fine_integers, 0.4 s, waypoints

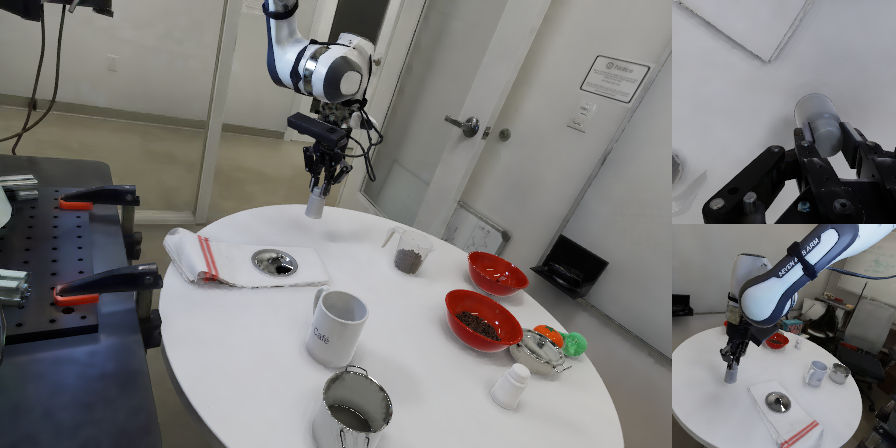R 627 235 129, 3 0 -100, -41 91 -2, 28. Camera 123 -516 476, 56 72 -42, 83 -48 28
62729,23454,12917,-6569,30432,-163,2796

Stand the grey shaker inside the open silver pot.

62840,23650,12968,-6645,30775,-10,2
